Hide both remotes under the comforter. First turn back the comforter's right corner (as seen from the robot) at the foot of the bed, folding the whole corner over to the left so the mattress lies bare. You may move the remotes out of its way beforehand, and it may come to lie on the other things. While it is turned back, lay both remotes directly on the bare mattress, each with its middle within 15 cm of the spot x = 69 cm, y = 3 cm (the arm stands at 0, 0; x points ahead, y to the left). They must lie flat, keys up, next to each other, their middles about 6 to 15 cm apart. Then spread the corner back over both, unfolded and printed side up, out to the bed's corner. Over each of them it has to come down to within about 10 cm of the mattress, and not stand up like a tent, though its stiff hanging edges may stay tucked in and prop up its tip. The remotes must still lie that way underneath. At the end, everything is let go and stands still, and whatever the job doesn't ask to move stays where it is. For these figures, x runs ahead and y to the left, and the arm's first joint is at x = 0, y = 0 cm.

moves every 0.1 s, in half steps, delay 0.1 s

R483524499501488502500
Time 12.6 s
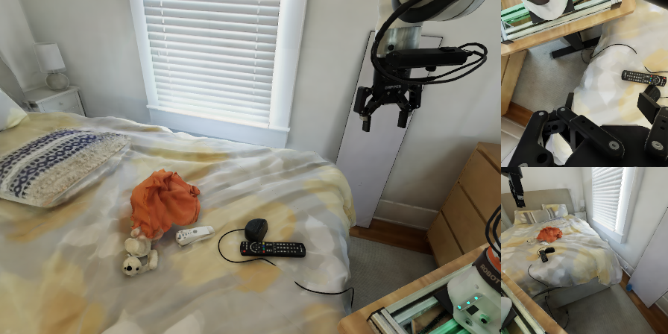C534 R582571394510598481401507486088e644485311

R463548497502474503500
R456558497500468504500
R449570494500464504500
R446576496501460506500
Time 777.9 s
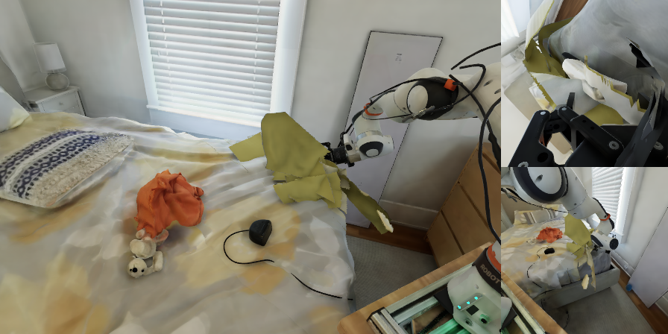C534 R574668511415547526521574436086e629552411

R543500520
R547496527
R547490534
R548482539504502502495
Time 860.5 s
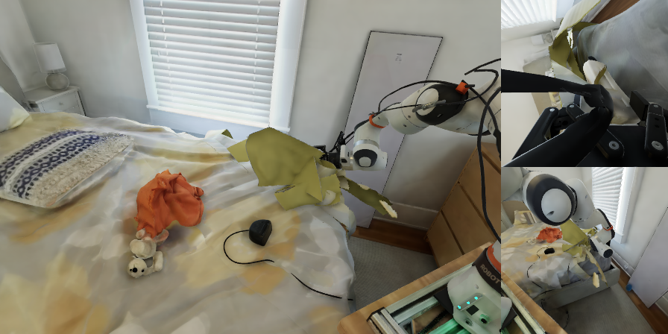C534 R567668515412527538515594470071e637561412

R497518507509498492500
R494522506509500492500
R496522505507500493500
R496522505506500494500
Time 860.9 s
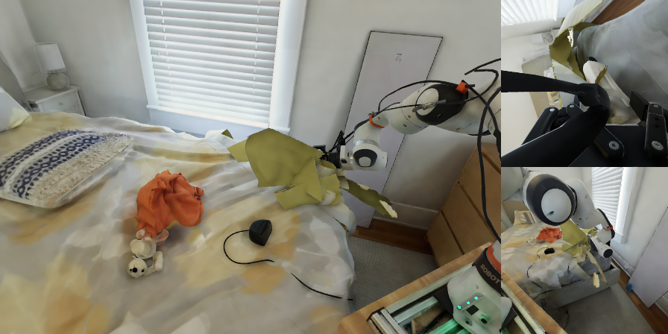C534 R567668515412527539517595473071e637561412

R496522505504500495500
R496522505504500495500
R496520505504500495500
R496520505504500495500
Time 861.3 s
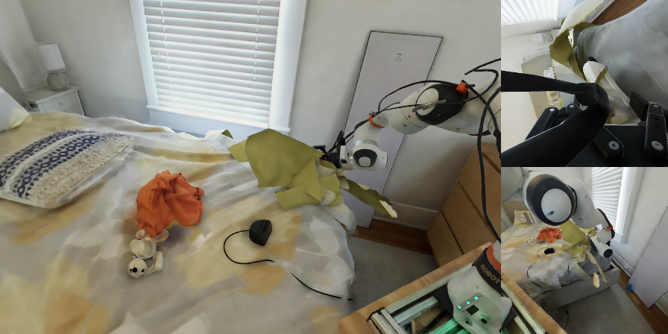C534 R567668515412527539518595474071e637561412

R495520503
R495520503
R495520503
R495520503
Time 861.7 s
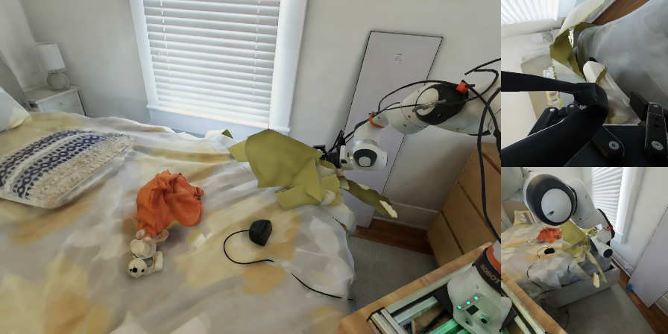C534 R567668515412527539518595475071e637561412

R495520503
R495520503
R495520503
R503518505498500497500
R510514508495500496500
R518510510491500494500
R526506512489500493500
R535504514486500492500
R540500515484498493500
R545496515483498492504
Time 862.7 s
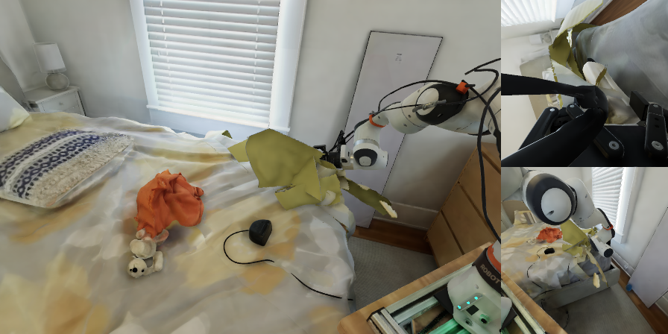C534 R568668516412529538518594472071e637561412

R547494515483500492500
R550494509480502491500
R552498503478504490500
R549502495478506490500
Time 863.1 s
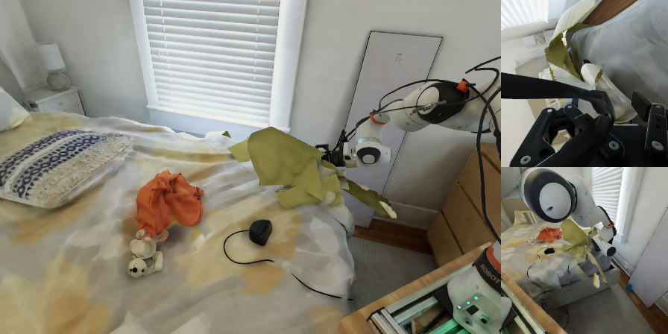C534 R571668516413533536520592465075e638559412

R547502492479506489500
R541502491481506488500
R536498497485504491500
R536498497487504491500
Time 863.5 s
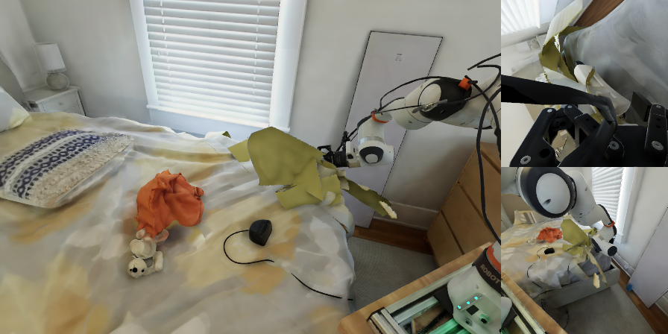C534 R575669514414537535521588457075e638557412

R536498497487504491500
R537500496485504491500
R538498497485504491500
R533496500487504491500
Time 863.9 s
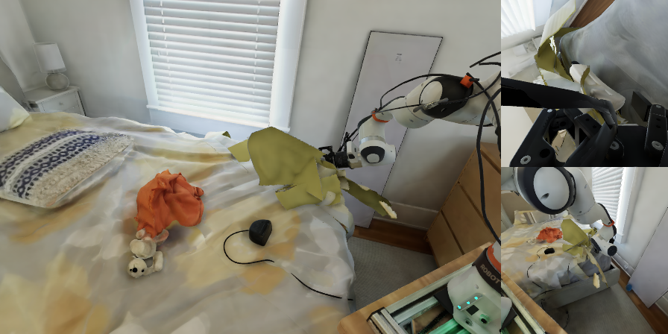C534 R576670512415540534521586453075e638555412

R531494504491504494500
R528494506494502494500
R526494507496502493500
R525494510496502493500
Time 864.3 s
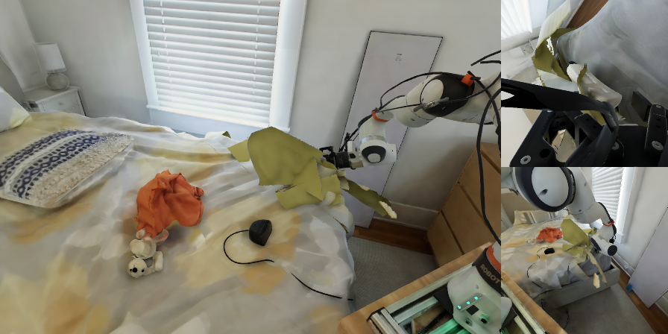C534 R577671511415541534522584451075e638554412

R525492510496502493500
R521492511497502495500
R513494506
R506498501
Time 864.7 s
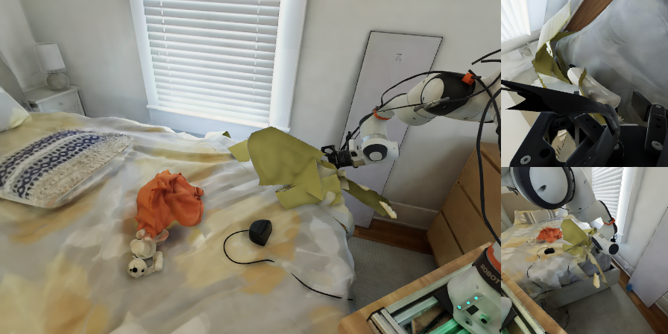C534 R580670512417544534523583450075e638553412

hold
R498504497
R499504498
hold
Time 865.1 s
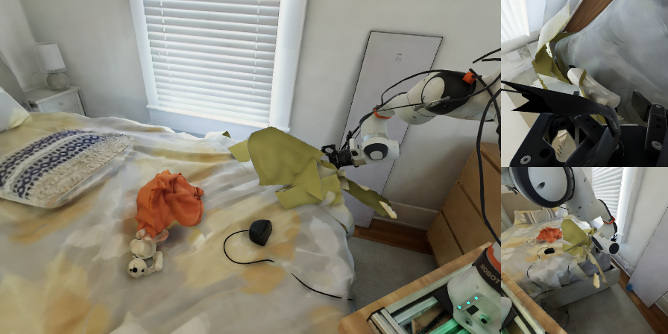C534 R580670512417545534524583449075e638552412

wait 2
R493502497506496499500
R489502493512494497500
R483504487518490496500
R480504484522490493500
R479504482523490495500
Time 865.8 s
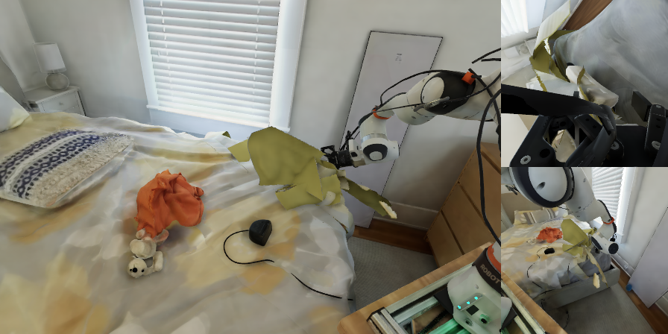C534 R579670511417545533527584453075e638552412

R479502485525490494500
R480498487526492496500
R478498488526492496500
R479500492521496499500
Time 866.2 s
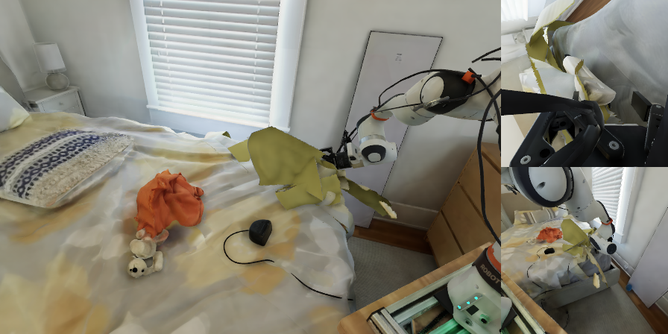C534 R576671508416545532533587464075e637552412

R479500497516498499500
R479500501512500500500
R475500501510500501500
R470500505508500502500
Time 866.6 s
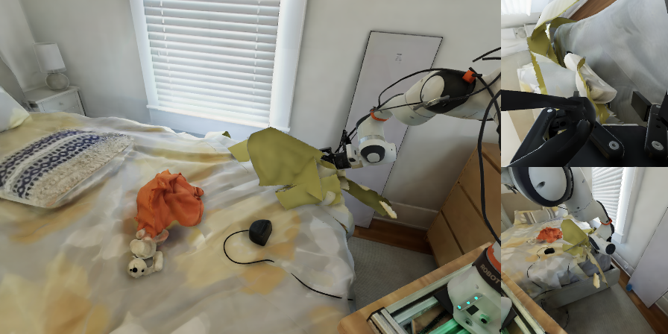C534 R576671508416544532535589470075e637551411

R465500505509500504500
R462500507509500504500
R460500508509500504500
R458500512509500504500
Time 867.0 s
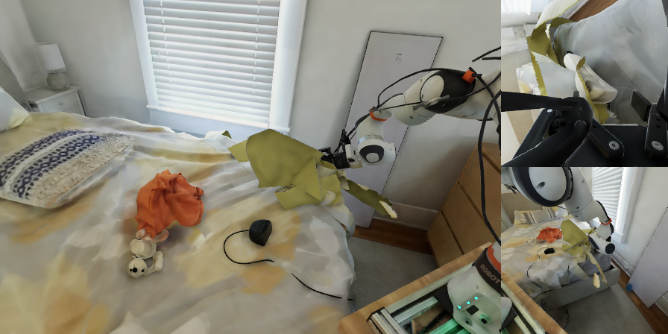C534 R575671508417545533536589471075e636551411

R456500513510500505500
R455500514510500505500
R453500515510500505500
R455500514510500508500
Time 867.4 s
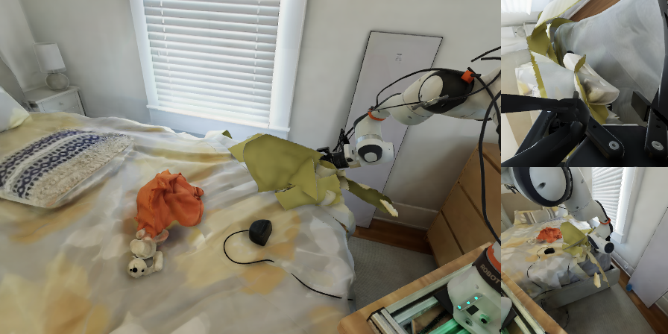C534 R573671509417545533537589472075e635551411

R455496514510500513500
R457494515510502515500
R457490515512502519500
R460486515511502521500
